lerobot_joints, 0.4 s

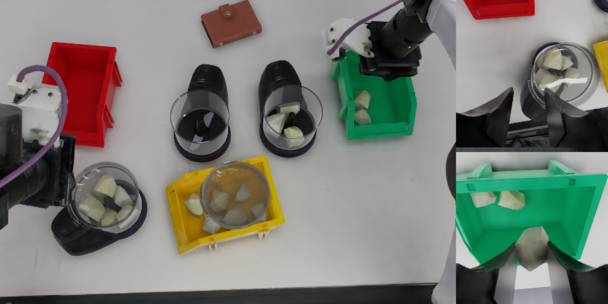R joints 4 127 115 -72 -13 -90, 455 -265 95, 9 22 -97, 99 8 10, 36. L joints -11 55 52 -49 0 -1, 230 263 172, 57 -10 -81, -18 -98 0, 40. Camera -1 13 868, 36 0 -93, -1 -100 0
{"right_j1.pos": 4.5, "right_j2.pos": 127.2, "right_j3.pos": 114.6, "right_j4.pos": -72.0, "right_j5.pos": -12.5, "right_j6.pos": -90.3, "right_grip.pos": 42, "left_j1.pos": -11.3, "left_j2.pos": 55.1, "left_j3.pos": 52.2, "left_j4.pos": -49.5, "left_j5.pos": 0.0, "left_j6.pos": -0.8, "left_grip.pos": 47}

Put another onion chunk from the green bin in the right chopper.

{"right_j1.pos": 13.7, "right_j2.pos": 114.9, "right_j3.pos": 112.5, "right_j4.pos": -78.5, "right_j5.pos": -17.8, "right_j6.pos": -90.1, "right_grip.pos": 37, "left_j1.pos": -11.3, "left_j2.pos": 55.1, "left_j3.pos": 52.2, "left_j4.pos": -49.5, "left_j5.pos": 0.0, "left_j6.pos": -0.8, "left_grip.pos": 47}
